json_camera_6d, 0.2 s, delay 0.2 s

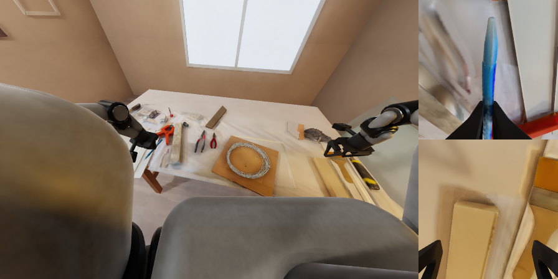R 571 69 530, 0 58 82, 100 1 0, 77. L -268 37 565, 9 50 86, -95 -22 23, 7. Base. Camera 502, 1 -70 -72
{"right": {"position": [0.571, 0.069, 0.530], "rotation": [0.008, -0.817, 0.576, 1.000, 0.009, -0.002], "gripper": 0.077}, "left": {"position": [-0.268, 0.037, 0.565], "rotation": [-0.300, 0.837, -0.458, -0.949, -0.216, 0.227], "gripper": 0.007}, "base": [0.000, 0.000, 0.000]}

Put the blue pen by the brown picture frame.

{"right": {"position": [0.571, 0.069, 0.530], "rotation": [0.009, -0.817, 0.576, 1.000, 0.008, -0.004], "gripper": 0.077}, "left": {"position": [-0.159, 0.053, 0.548], "rotation": [-0.513, 0.769, -0.381, -0.846, -0.380, 0.374], "gripper": 0.000}, "base": [0.000, 0.000, 0.000]}
